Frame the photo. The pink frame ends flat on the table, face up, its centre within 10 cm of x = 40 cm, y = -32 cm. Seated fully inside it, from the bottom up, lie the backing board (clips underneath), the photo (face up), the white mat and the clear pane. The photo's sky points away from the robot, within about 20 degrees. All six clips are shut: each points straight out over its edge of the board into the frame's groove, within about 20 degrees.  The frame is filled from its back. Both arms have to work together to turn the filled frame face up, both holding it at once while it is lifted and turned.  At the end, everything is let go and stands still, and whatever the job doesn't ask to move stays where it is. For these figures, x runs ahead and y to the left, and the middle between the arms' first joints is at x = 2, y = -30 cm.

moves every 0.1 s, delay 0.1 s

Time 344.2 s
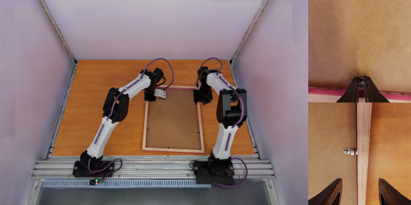C560 R569730381500600494600499495041 L496740393502600504499504400007

L500503500500500499536
L500502501500500499536
L500493499499500499530
L500500500500500500500
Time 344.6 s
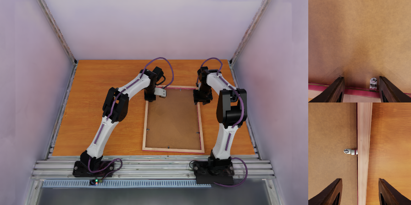C560 R569730381500600494600499495041 L496739396503600508500508400041

hold
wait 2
L500494500
L500488499
L500480499
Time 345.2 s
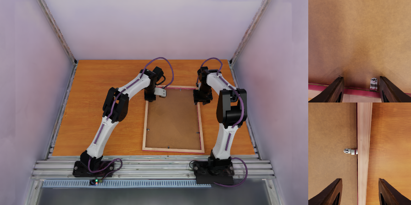C560 R569730381500600494600499495041 L496739396503600508500508400042

L500472499
L500469499
L501465501
L500467499502485498500
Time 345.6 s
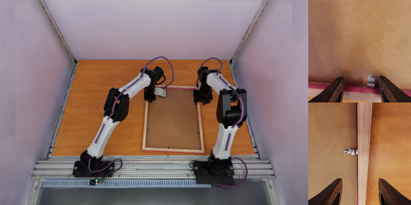C560 R569730381500600494600499495041 L495739395500600505500505400042

L498471496501471497500
L496475492500458498500
L496476490500452498500
L495476489500448498500
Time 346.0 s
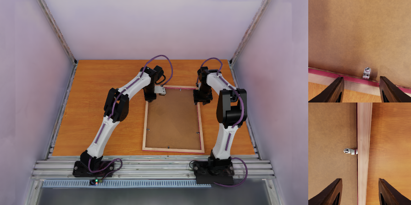C560 R569730381500600494600499495041 L494737394498600503524503403042

L495476488500447498500
L495474487500446498500
L493474484499445498500
L492474483499445498500
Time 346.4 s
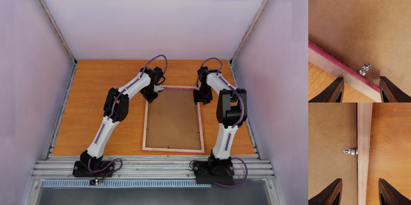C560 R569730381500600494600499495041 L492738391496600500567503425042

L492474482498445497500
L495471484499445497500
L497466487501445496500
L499466493502459495500
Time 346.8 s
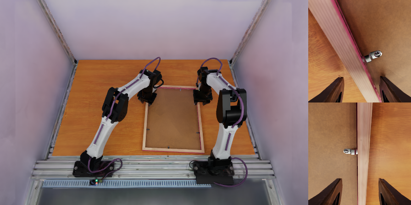C560 R569730381500600494600499495041 L489739386493600494594504466042

L500467496503473495500
L502467499503486494500
L503467500504492494500
L503467500504496494500
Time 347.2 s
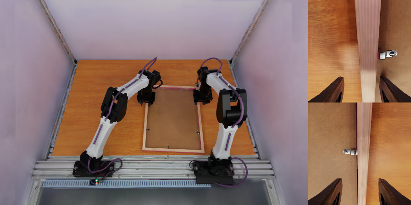C560 R569730381500600494600499495041 L488739384494599491600505492042

L503467501504497494500
L503467502504499495500
L503470503504500495500
L502476503504500496500
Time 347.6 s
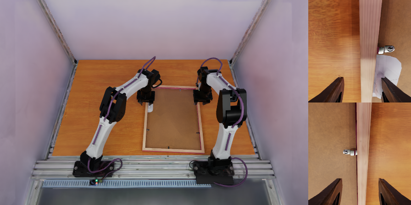C560 R569730381500600494600499495041 L488736383497600492600503495042

L502484503503500498500
L501493504
L500501504
L501503504
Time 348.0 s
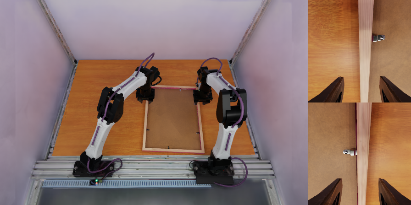C560 R569730381500600494600499495041 L489730383499600493600500496042

L501503504
L501503504
L501503504
L501503503
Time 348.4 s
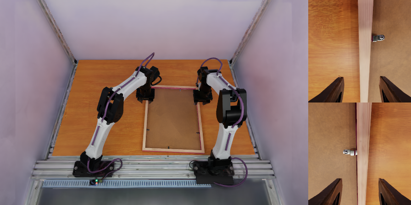C560 R569730381500600494600499495041 L489730383499600494600500496042

L501504502
L500505501
L500505501
L500505501
R501506500 L500511501
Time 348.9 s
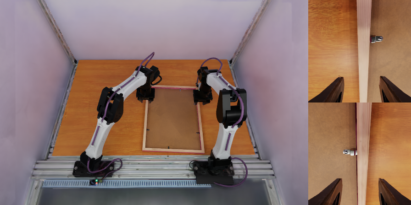C560 R569730381500600494600499495041 L489730384500600495600500496042

R501511499 L500517500
R501515499 L500522499
R501518498 L498525497
R502519496 L498523496
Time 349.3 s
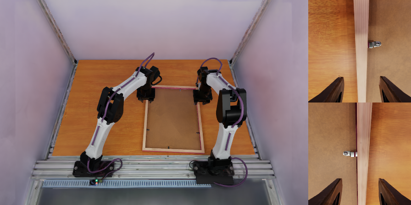C560 R569731381500600494600500495041 L490732385501600496600499496042

R502519495 L498522496
R502517496 L498520496
R502516496 L498520495
R502516496 L498520495498500502500
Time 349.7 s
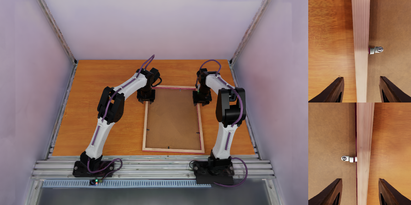C560 R569734381500600494600500495041 L490735385501600497600499496042

R502517495 L497521494498500502500
R502514494 L497518494498500502500
R502512494 L498515494497500502500
R502509495 L498512495497500502500
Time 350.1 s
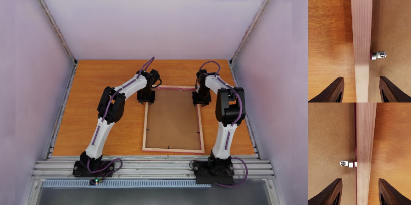C560 R569736381500600494600500495041 L490738385501600497600499496042

R502508495 L498511494497500502500
R502508494 L498509495498500502500
R502508494 L499507495
R502507495 L499507495
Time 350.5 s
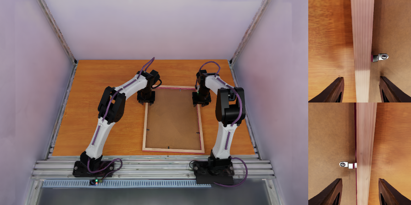C560 R569737381500600494600500495041 L490739385500600496600499496042

R502504497 L498507495
R502502499 L498506496
L499503498
L499503497
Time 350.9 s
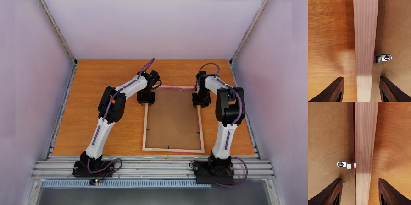C560 R569738380500600493600499495041 L489740385500600496600500496042

L499503498
L499503498
L499503498
L499502498
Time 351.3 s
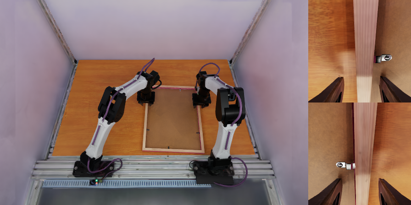C560 R569739380500600493600500495041 L489740385500600496600500496042

L499502498
L499502498
L499502498
L499502498
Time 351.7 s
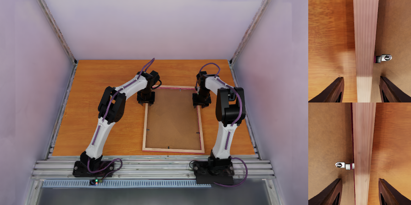C560 R569739380500600493600500495041 L489740385500600496600500496042

L499502498
R501501500500500500485 L500502497499500501484
R502503501500500500485 L501501496499500501484
R502503500500500500489 L499501496499500501489
R502503501 L496501496
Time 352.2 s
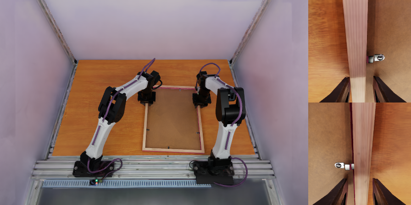C560 R570739380500600493600500495027 L491740385501600496600498496027

R501502500 L495501496
L495501496498500502500
L495501496
L495501496
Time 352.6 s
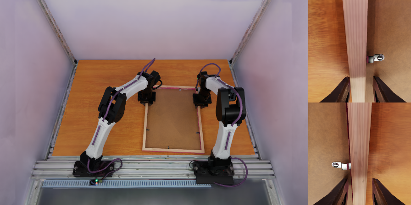C560 R570739380500600493600500495027 L491740385501600496600498496027

L496501496
L496501496
L496501496
L496501496
L496501496
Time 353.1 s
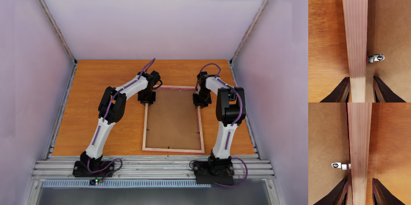C560 R570739380500600493600500495027 L491740385501600496600498496027

L496501496
L496501496
R500501501500500500474 L496501496498500502473
R500501501500500500474 L497501496499500502473
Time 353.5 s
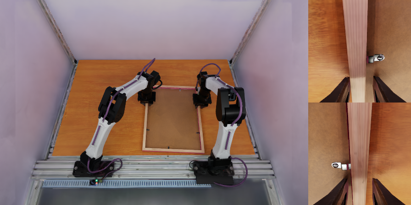C560 R570739380499600493600500495021 L491740385501600496600498496026

R501501500500500499486 L497501496499501502476
R500501500500500499486 L497501496499500502477
R500501500500500499486 L496501497498500502477
L496501497
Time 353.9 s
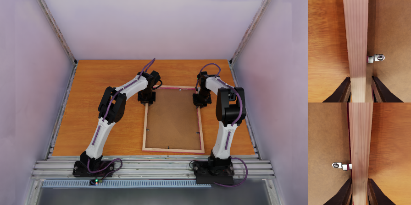C560 R570739380499600493600500495015 L491740385501600496600499496024

L496501497
L497501496
L497501497
R500494501501500499490 L496494497500500502490
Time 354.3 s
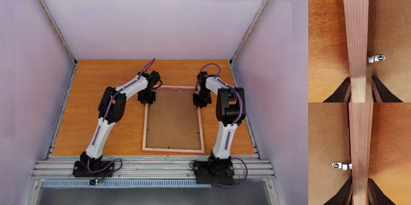C560 R570739380499600493600500495015 L491740384501600496600499496023

R500488501502500499490 L496488497501500502490
R499471502507500499490 L496470498506500501490
R499453504513500499490 L495453500511500501490
R498435507519500499490 L494435502517500501490
R498417512525501499490 L495417509524501500490
R499425515523501499490 L495425513522501499490
R497426515524501499490 L493425515524501500490
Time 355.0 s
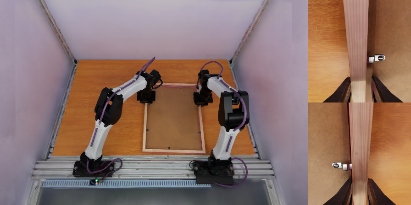C560 R569729379500600502600500497015 L490730383500600504600500498023

R495428516524501499490 L492428515524501500490
R493424518526501498490 L491425516526501499490
R492415522530500498490 L489416520531501499490
R495426521527501498490 L492428520527501499490
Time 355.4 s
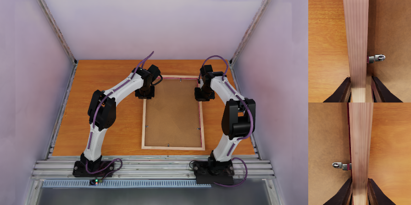C560 R567717381499599516600501497015 L488717384500598518600501498023

R496425525528501498490 L493428523529501498490
R496425528530501498490 L494429526530501498490
R494420532533501498490 L491425529534501498490
R495426529530501498490 L493430528531501498490
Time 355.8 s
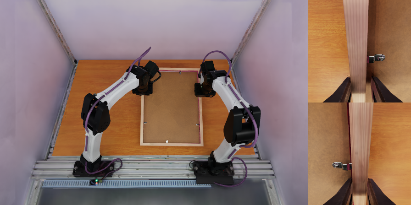C560 R565706384499596529600502499015 L486706386499595531600501499023

R495421531533502498490 L492425530533501498490
R497433526528502499490 L495436527528502499490
R495428529531502499490 L493432530531502499490
R493421532534502499490 L490426533535502498490
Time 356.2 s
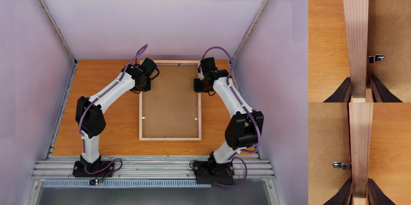C560 R563698388499591542600501500015 L484698389499590543600501501023

R494425530531502499490 L491429530532502498490
R496430526528503499490 L494433527529503499490
R494426529531503500490 L493429531531504499490
R491421533534503500490 L490424535534504499490
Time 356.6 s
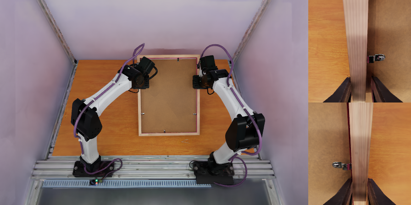C560 R561693392499586551600501502015 L481693392498585553600501502023

R492424531533503500490 L490426532532504499490
R494427526530503500490 L492429527529504500490
R493423529533503500490 L492426529532504500490
R496427524530503499490 L495432525529504499490
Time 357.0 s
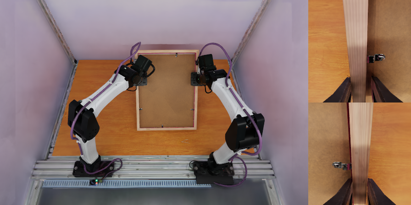C560 R558689397498581559600501502015 L479688396497579561600501503023

R497430522528503499490 L495434522527504499490
R493424527532503500490 L492426527531504500490
R495427523530503500490 L493430524529504499490
R496429521528503500490 L494431521527504500490
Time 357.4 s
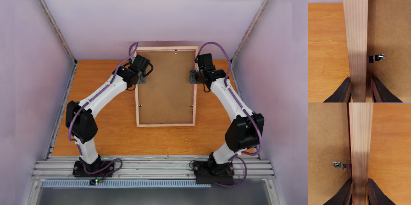C560 R557686400499576565600500502015 L477686399498574567600500503023

R492428526532502501490 L491429526531503500490
R494431523530502501490 L493432523529504500490
R488428530535502501490 L487429530534503500490
R490433526531502502490 L489430526530503501490
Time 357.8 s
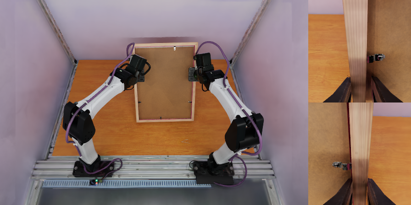C560 R555683403500570571600498502015 L476684403499568574600499503023

R485433533535502502490 L484430532534503502490
R488436528532502503490 L487432527530503502490
R482436535535501503490 L481432532534502502490
R485438529532501503490 L485433526530502502490
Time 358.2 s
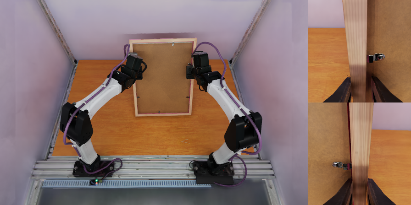C560 R553680408500562579600498501015 L473682408500559581600499501023

R481436536536501503490 L481433533534502501490
R478434541540502502490 L478432539537501501490
R482435535537502502490 L481434534535501500490
R480440537538502501490 L480441537536501500490
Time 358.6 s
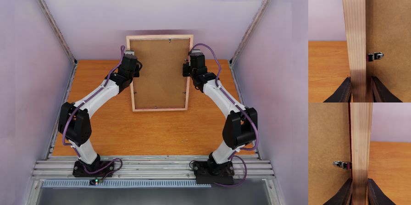C560 R548680415498551586600499503015 L468680414499548588600501501023

R481446536538503501490 L481448539537502499490
R484459530539504501490 L483461534538503499490
R487471522539504501490 L486474528537503499490
R493469496538505501490 L492471503537502500490
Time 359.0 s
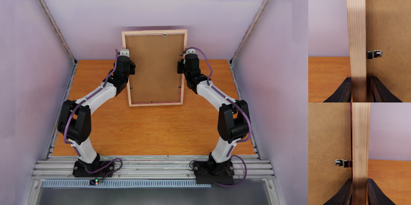C560 R543680425496534594600500504015 L463680422500531595600499501023

R495466475535504501490 L494468482535501501490
R495466467530503501490 L494466473530500502490
R497468459528503501490 L496467463528500502490
R500467459527503500490 L497467462527499501490
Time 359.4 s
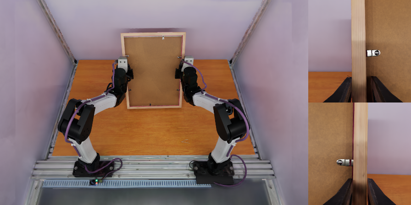C560 R541681420497510599600500503015 L461681419501508600600498499023

R501471461524503500490 L498471464525499501490
R501478465521503500490 L498478468521499501490
R501485470517503500490 L497485472518499501490
R501489473514503500490 L497489475515499501490
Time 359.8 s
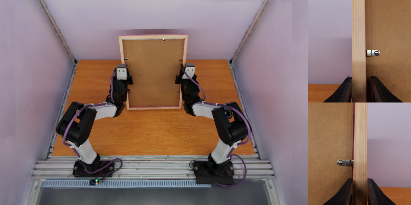C560 R541676410498489599600500502015 L461676409501487599600499498023

R500493477511502499490 L497493479512499501490
R500496481509502499490 L497497483509498501490
R500499485507502499490 L497499486507498501490
R499501487506502499490 L497501488506498501490
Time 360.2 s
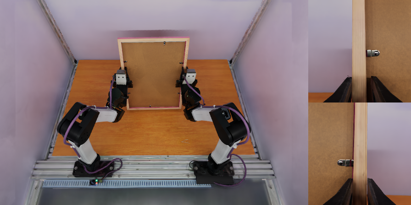C560 R541674404498478598600500502015 L461674403502476597600499498023

R499503487505502499490 L496503489505498501490
R499504487504502499490 L496505489505498501490
R499505488503502499490 L496506490504498501490
R499506492 L496506493
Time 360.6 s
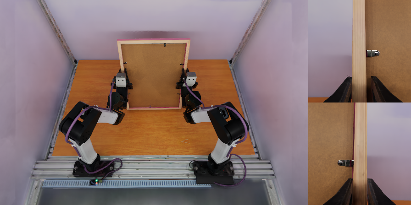C560 R541673401498472596600500502015 L461673400502470595600499498023

R499507495 L496506496
R499508497 L496506498
R499508497498502499490 L497506498
R499508497498502499490 L497506498
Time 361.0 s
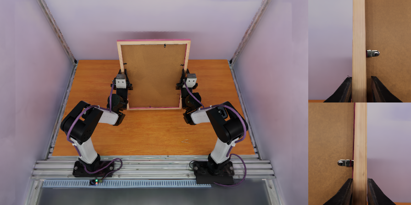C560 R541673400498470595600500502015 L461673399502467595600499497023

R499508498497502499490 L497507499
R499508499497501499490 L496507499498498501490
R499508501497501499490 L496508499498498501490
R499508501497501499490 L496508499497498501490
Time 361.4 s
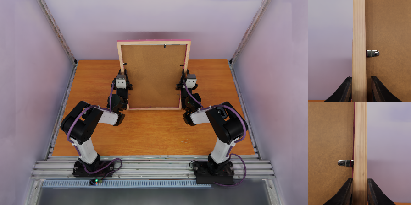C560 R541673399499469595600500501015 L461673399502467594600499497022

R499507501497501499490 L497507499498498501490
R499507502497500499490 L497507499498498501490
R499507502497500499490 L496507499498498501490
R499506502 L496508499498498501490
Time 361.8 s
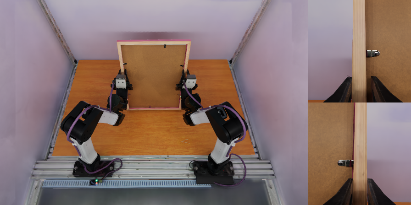C560 R541673399500469595600500500015 L461673399502467594600499497022

R499505501 L496507499498498501490
R499505501 L497507499
R499505502 L497507499
R499505502 L497507499498498501490
R499505501 L497507499498498501490
R499505501 L496507499498498501490
R499505501 L496507499498498501490
R499504501 L496507499498498501490
R499504501 L497507499
R499504501 L497507499498498501490
R499504501 L497507499
R499504501 L496507499498498501490
R499497502 L496501500498498501490
R499490503 L496494501498498501490
R499484515 L497488512498498501490
R499478526 L498482523
R500477537 L499481535
R500475542504499500490 L500479540
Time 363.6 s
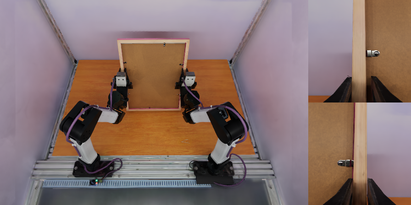C560 R541675403501477597600500499015 L461675404500474597600499500022

R499472544508498500490 L502475542506501501490
R500466543511497501490 L502469541509502500490
R500459541514496502490 L502462540512502500490
R501451540516496502490 L502454539515502500490
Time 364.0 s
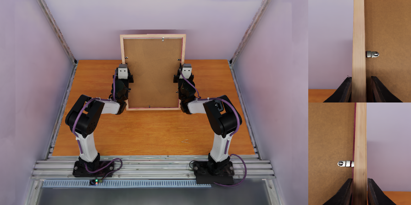C560 R540682418503487599600497497016 L461682418499485599600500501023

R501443540519496503490 L503446539518502500490
R501434539522496503490 L502436537521502500490
R500426525524495504490 L502429523523502499490
R500422510526495504490 L502424508525503499490
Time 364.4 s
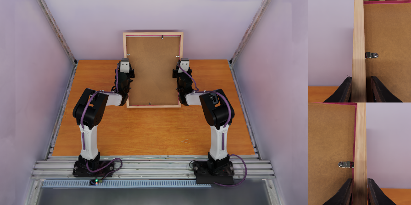C560 R540689432503495600600495496016 L461689432499493600600501501023

R501418499526495505490 L502420497526503499490
R501417496527495505490 L502419495526503499490
R501417496527495505490 L502419495526502499490
R501417496527495505490 L501419495526502499490
R501418496527495505490 L501420495526502499490
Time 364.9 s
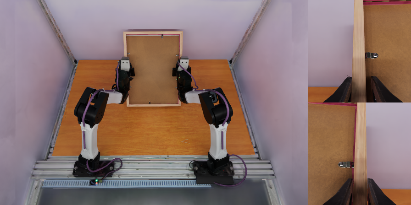C560 R541689434503495600600495496016 L461689434499493600600501501023

R500423494526495504490 L500426493525502499490
R498432493523495504490 L499436492522502499490
R497442500520496503490 L498447500519502498490
R497450508518496503490 L498455509516502498490
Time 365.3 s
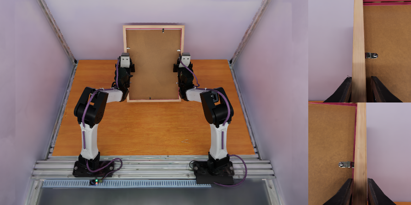C560 R541681436502487599600496497016 L461680435499484599600502501023

R498458512516497503490 L499464514514502498490
R498473511512497503490 L499479513510502498490
R498492511507497503490 L500499513505502498490
R497505512504497502490 L500512514502501498490
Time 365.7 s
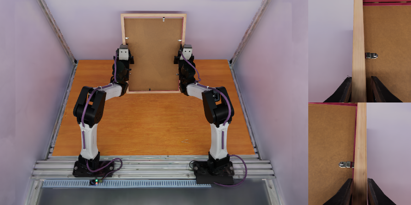C560 R541668440502476597600498498016 L461666439500472596600502501023

R497507512504497502490 L500514514501501497490
R497504511504497502490 L500511513502501497490
R497501509505498502490 L499508511502502497490
R497499508505498502490 L499506511502502497490
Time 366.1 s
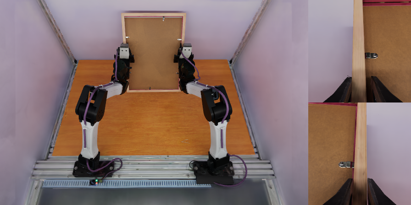C560 R541670443501477597600497498016 L461668442500473596600502501023

R497499508505498502490 L499506511503502497490
R498501506505498502490 L500507508502502497490
R498502503505498502490 L500508506502502497490
R498502501505498502490 L500509503502501497490
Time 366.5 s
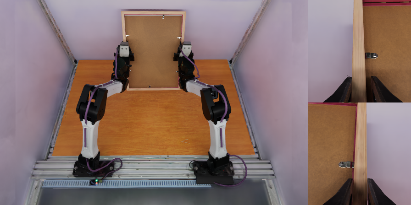C560 R541669446501477597600498498016 L461668445500473596600502501023

R498501500505498502490 L500508502503501497490
R498500500506498502490 L500507502503502497490
R498500500506498502490 L500507502503502497490
R498498499506498502490 L500505502503501497490
